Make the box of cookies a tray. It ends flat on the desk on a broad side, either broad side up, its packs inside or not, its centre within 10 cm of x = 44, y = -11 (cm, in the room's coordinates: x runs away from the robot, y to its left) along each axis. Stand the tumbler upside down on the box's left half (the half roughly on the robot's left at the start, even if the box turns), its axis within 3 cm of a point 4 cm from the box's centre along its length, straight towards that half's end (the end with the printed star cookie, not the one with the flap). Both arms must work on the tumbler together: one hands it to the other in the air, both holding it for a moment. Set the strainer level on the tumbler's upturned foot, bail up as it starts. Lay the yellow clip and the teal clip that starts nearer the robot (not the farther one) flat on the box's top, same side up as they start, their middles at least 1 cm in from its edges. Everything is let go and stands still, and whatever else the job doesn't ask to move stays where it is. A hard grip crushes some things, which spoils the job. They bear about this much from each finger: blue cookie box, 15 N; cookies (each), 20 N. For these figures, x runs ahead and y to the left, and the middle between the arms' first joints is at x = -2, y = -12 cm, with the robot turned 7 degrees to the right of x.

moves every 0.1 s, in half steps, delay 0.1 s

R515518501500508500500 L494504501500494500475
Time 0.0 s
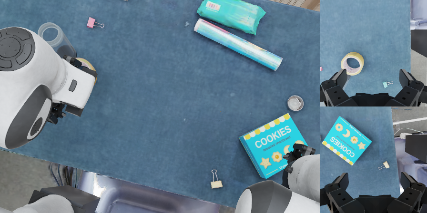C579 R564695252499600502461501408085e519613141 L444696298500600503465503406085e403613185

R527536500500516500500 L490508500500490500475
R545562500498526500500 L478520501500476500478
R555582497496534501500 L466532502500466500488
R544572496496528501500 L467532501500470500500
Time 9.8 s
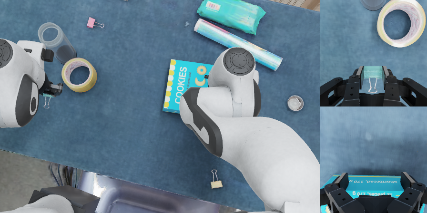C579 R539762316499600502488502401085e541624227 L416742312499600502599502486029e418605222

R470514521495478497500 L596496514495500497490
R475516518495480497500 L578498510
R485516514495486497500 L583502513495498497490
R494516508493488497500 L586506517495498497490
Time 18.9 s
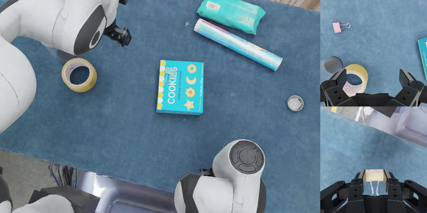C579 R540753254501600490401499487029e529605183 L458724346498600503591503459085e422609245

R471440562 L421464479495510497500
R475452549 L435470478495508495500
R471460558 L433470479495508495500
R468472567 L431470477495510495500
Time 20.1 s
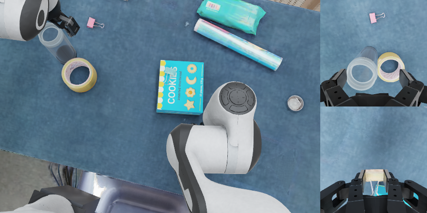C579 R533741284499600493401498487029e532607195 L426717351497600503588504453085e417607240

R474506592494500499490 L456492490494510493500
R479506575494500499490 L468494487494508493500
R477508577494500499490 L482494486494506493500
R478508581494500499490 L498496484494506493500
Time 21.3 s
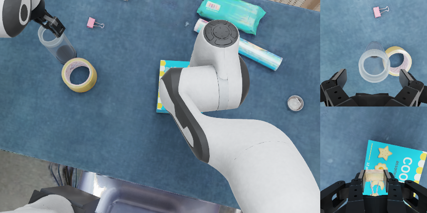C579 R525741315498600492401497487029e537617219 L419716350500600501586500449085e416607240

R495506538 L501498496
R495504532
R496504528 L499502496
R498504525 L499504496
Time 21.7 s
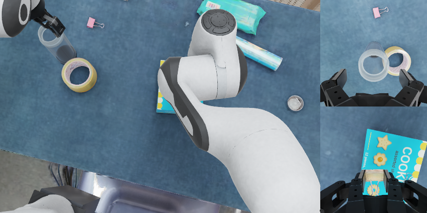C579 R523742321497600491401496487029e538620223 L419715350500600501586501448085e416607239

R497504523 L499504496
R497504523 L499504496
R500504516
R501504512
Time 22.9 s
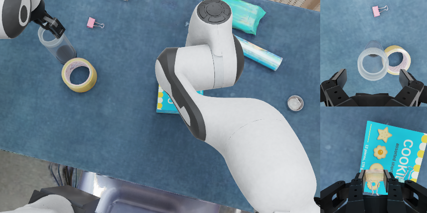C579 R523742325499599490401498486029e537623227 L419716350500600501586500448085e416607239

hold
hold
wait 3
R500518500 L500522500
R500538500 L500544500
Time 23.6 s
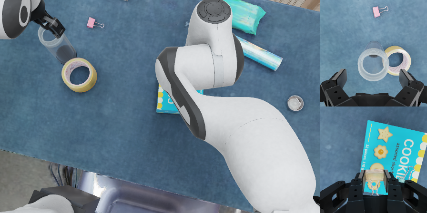C579 R523742325499599489401498487029e537624228 L419716350500600501586501448085e416607239

R500556500 L500572500
R499568502 L498594500
R497554505 L499578502
R497536507 L497576505
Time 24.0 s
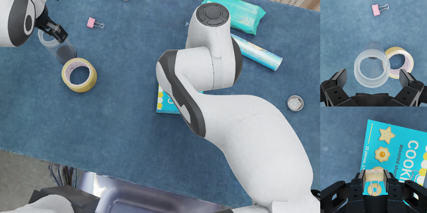C579 R523749324499599487401498486029e538626230 L419724349500600502586501448085e415608241

R497518507 L496570507
R498506509 L496550509
R498502509506500501490 L494536508
R498502509 L494520510
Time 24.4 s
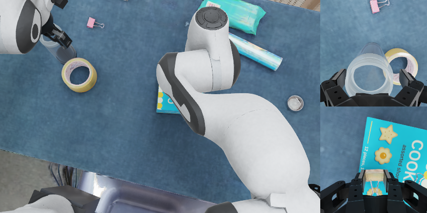C579 R523752324499599487401497486029e538627232 L420733348501600501586500449085e415609246

R498502509 L494512510
R497504507 L494508510
R497504507 L494508508
R499504504504500499517 L494508508499500502460
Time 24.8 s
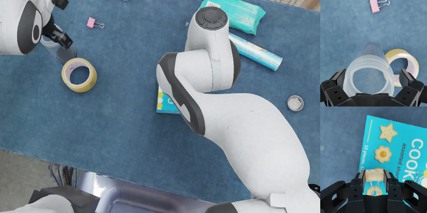C579 R523752325499599488401497486029e538627232 L420734348501600501586499449085e415609247

R500504500502500500517 L494508508499500502460
R501474496502500500517 L494506508499500502460
R501444494500500500510 L496504507499500502460
R501420487502504510540 L499502506499500502460
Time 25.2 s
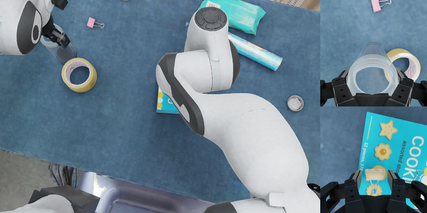C579 R523752326499599490401498486045e538627231 L419734349501600501586500449065e415609247

R501400477503508522539 L499502506499500502460
R502402465502512536539 L496476509498500500460
R503414452503510549533 L495452512
R505432450503508549525 L491422514
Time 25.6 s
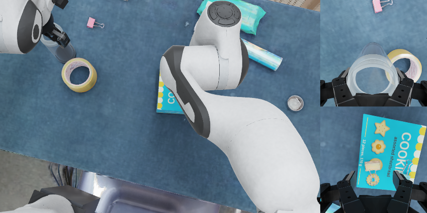C579 R523741327490599494401489492065e539623226 L418734349500600501586501449065e415610248

R503448450502506545516 L492398516
R497456453503504540508 L492380516
R489466462503502530500 L495398505
R485462462503502532500 L504396499
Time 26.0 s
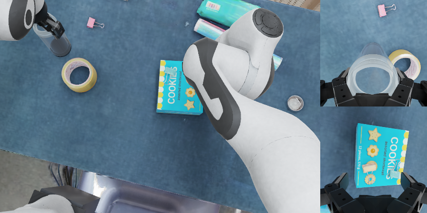C579 R525735323470595497405470498085e542619220 L416725353499600501587501450065e415609246

R485458462504502534500 L510394491
R487454462505502538500 L516390490499504494490
R492446457509506545500 L533400482493502481490
R493438454510508551500 L547416474486500466490
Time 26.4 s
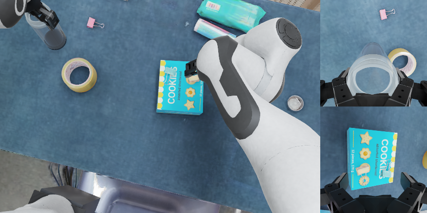C579 R525732320456590501410456501085e544617216 L416713354499600500587501451065e415608243

R495434452511510555500 L567438464481500453490
R495432452513510556500 L579456459479502445490
R493430454513510556500 L588466457478502443490
R491430455515510556500 L593470458480502443490
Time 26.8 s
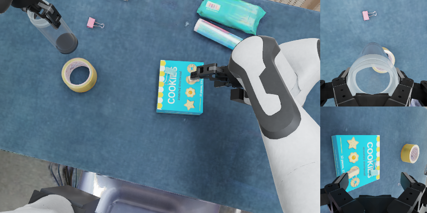C579 R526726315436576507424435506085e547615212 L423707350517598491587481455065e415608242

R488430460515512556500 L596472461480502441490
R489430462517512556500 L596470463480502441490
R488430466517514556500 L596468463480502441490
R487428470517514556500 L595464465482500441490
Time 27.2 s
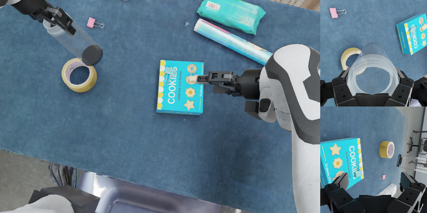C579 R526719311419556515444417508085e549613208 L435707344540590480581456461065e414608244

R486426475519514555500 L595462465481500439490
R483426481519516555500 L594460463483500438490
R481426488520518557500 L594460463483498438490
R480426492520518557500 L594460462483498436490
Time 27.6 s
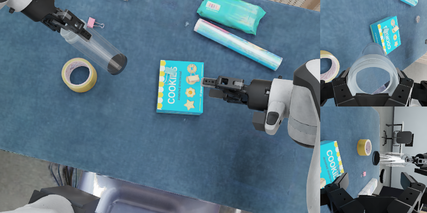C579 R524711308409533524468405508085e551613206 L447707338560575472568433470065e413610248

R479432497519516553500 L593460460485498436490
R480436503520516549500 L593460458485496436490
R487452505516512535500 L593460458485496436490
R493464506516510523500 L592458456485494436490
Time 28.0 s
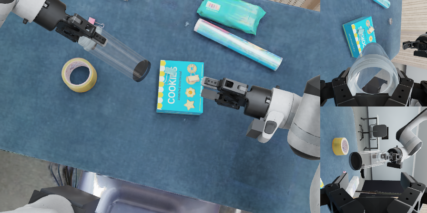C579 R521704306406510532492401506085e553614206 L459707333577554466550416480065e413611252

R499472506513506513500 L591456458485494438490
R501474506512506509500 L585454461488494441490
R503474505514504509500 L571454471492496448490
R503474505514504507500 L560452476495496454490
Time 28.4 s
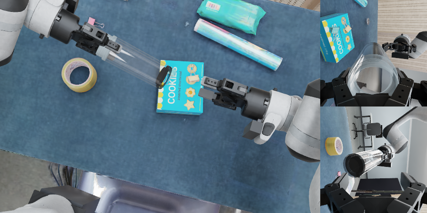C579 R520703307406505533497400505085e554614207 L470707327588531464530405492065e412614257

R503480503510504506500 L551452482496494458490
R500488502507502504500 L546450485499494461490
R498494500 L542452486500494465490
R496498499 L536452487502494467490
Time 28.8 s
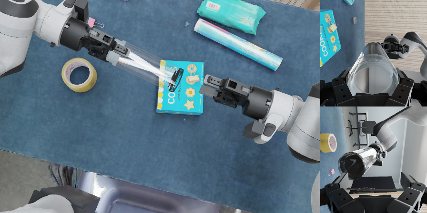C579 R521701307406500535500400500085e554614206 L476707325591518463518402498065e412615260

L531452491503494470490
L529452491503494470490
L529450493503494470490
L531450493503494470490
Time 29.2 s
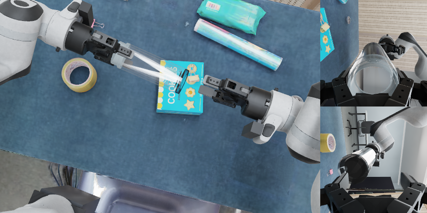C579 R520700307406500535500400500085e554614206 L479706323593511464512401501065e412616261

L527452494504496474490
L521454495505496476490
L516454498508496480490
L515452501508494480490
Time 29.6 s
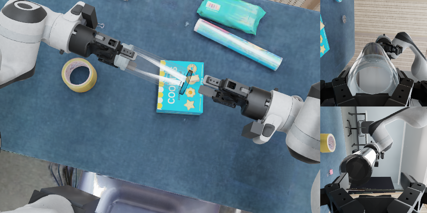C579 R520700307406500535500400500085e554614206 L481706322593507463509400503065e412617262

L515452501508494480490
L515452501508494480490
L510460500507496484490
L505470497506496490490
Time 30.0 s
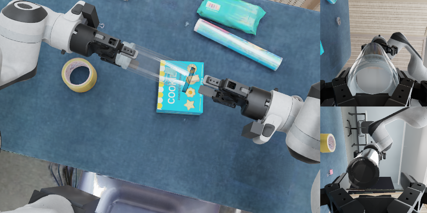C579 R520700307406500535500400500085e554614206 L482703323593502465503400501065e412617262

L499482496
L497488497
L497494497
hold
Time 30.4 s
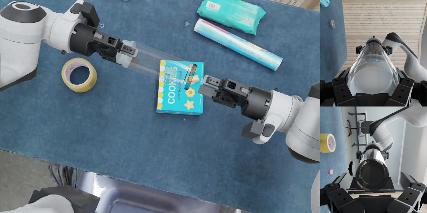C579 R520700307406500535500400500085e554614206 L483700322594500466499400499065e412616261

hold
L502504501
L502504501
L501504504
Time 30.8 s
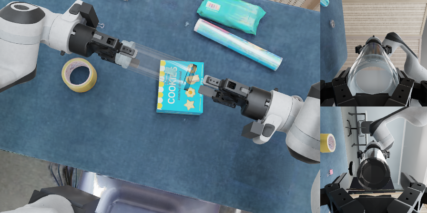C579 R520700307406500535500400500085e554614206 L482700322594500466499400499065e412616260

L501504504
L501504504
L501504504
L501504504
R481502515 L501504504
R459504528 L501504504
R433504538 L501504504
R410504546 L501504504
R413504541 L501504504
R437504529
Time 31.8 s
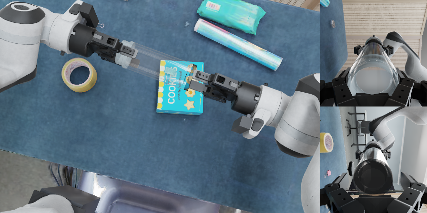C579 R513700311406499535501400500085e553614208 L482700322594500466500400499065e412616260

R465504518
R487502513
R495502512
R495502512
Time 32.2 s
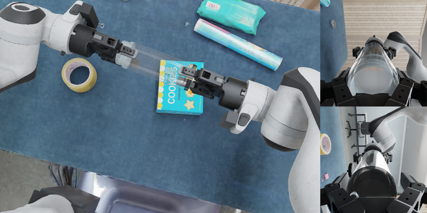C579 R507700313406500534500400500085e551615209 L482700322594500466500400499065e412616261

R495504512
R494504510
R494504510
R494502510
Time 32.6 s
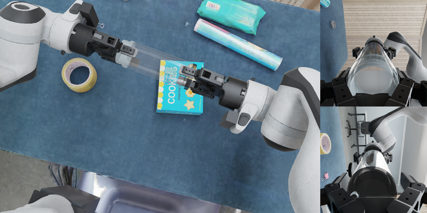C579 R507701313406500534500400500085e552615209 L483700322594500466500400499065e412616261

R494502510
R494502508
R493502506
R495502503
R498502500500500500460
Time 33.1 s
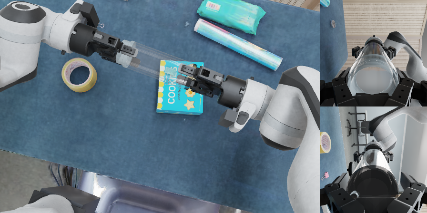C579 R506701314406500535500400500085e552615210 L483700322594500466500400499065e412616261

R500500500500500500460
R502500500500500500460
R502500500500500500460
R500496498500500500460
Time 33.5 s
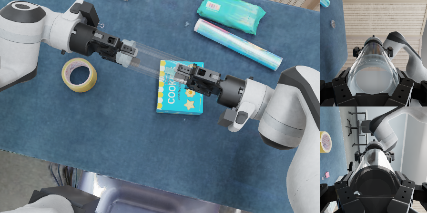C579 R506701315406500535500400500065e552615210 L483700323594500466500400499065e412616261

R500496498500500500460
R500496498500500500460
R500496498
R500496498
R500496498
R500496498
R500496498
R500496498
R500496498 L497500497500500500520
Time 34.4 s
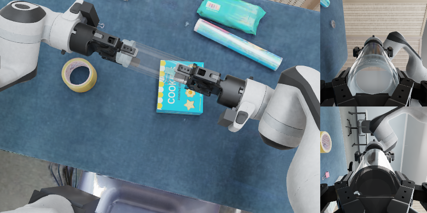C579 R506701315406500535500400500065e552615210 L483700323594500466500400499065e412616261

R500496498 L497500497500500500520
R500496498 L480500503500500500520
R500496498 L462502511500500500513
R500496498 L435502521
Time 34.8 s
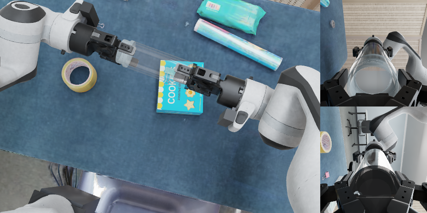C579 R506701315406500535500400500065e552615210 L482700323594500466499400499083e412616261

R500496498 L414502528
R500498498 L417504530
R501500498499500496490 L414506535
R501502496498498492490 L414508535
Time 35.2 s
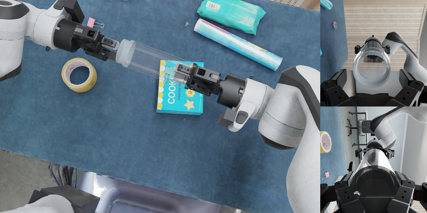C579 R506701315406500535500400500065e551615210 L472699326595500468500400499085e409617262

R501504496498498490490 L425508532
R503510493495496477490 L431508531
R504516491492492465490 L437508527
R505520488489490453490 L456506521
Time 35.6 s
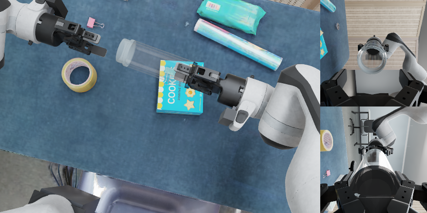C579 R506701315407505535495400500065e550614208 L461699330595500468499400499085e406619264

R507518488488488447490 L470506513
R508516492487488444490 L485506508
R511514493489488443490 L491506504
R514516497489488443490 L492506502
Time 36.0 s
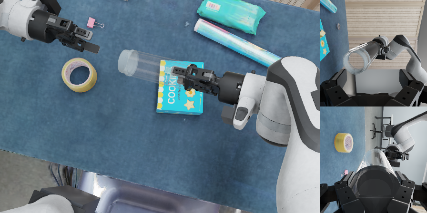C579 R506704313409529530471404503065e544610204 L458700332595499468499400499085e404620266

R514518497489488443490 L492506502
R516518498489490443490 L495504503
R516518500489490443490 L495504503
R516518500489490443490 L497502503
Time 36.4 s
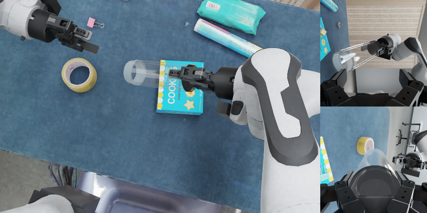C579 R507706312419554523446416505065e538608199 L457700332594500466500400499085e404621267

R517518502489490443490
R517518504489490443490
R518516506491492443490
R518516506491492445490 L503498497
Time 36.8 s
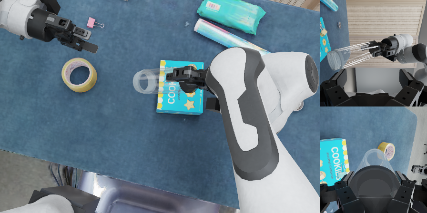C579 R508708311436575515425434506065e534607196 L456701332594500466500400499085e404621267

R518514508491492445490 L503498497
R520514508491490445490
R521514510493490444490
R519512512493492446490
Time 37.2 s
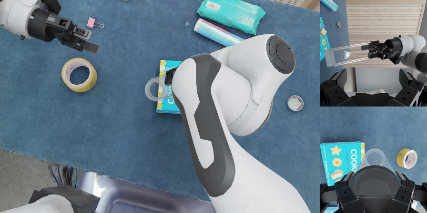C579 R509710309458590507409458504065e531607195 L457700332594500466499400499085e404621267

R520512514493492446490
R518512516494492448490
R516514517494490450490
R514514517495492460490
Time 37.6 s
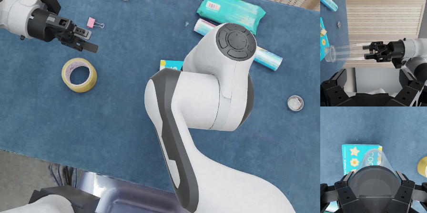C579 R511711308484599503401484501065e530607195 L457700332594500466499400499085e404621267

R512512518493494471490
R513510520494496483490
R513506520495498489490
R511506520496498493490
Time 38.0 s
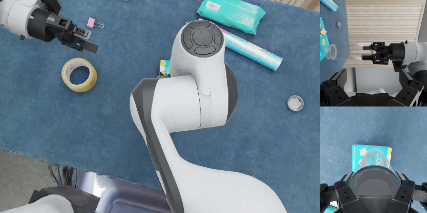C579 R512712308498600501400498498065e529607197 L457700332594500466499400499085e404621267

R511504520497498495490
R508504519
R508504517
R506504515
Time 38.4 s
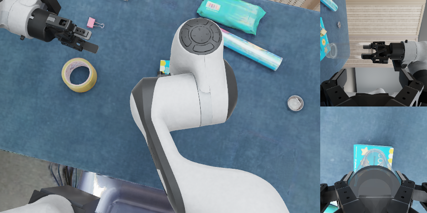C579 R512712309499600501400499498065e530608198 L457700332594500466499400499085e404621267

R503504512
R500504508
R499502502
hold
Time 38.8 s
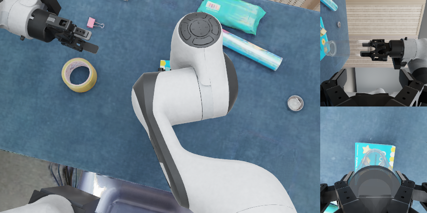C579 R513713311500600500400500497065e531608200 L457700332594500466499400499085e404621267

R501498496
R501496496
R503496495
R503496497
R503496497
R503496497
R503496497
R503496495
R503498495
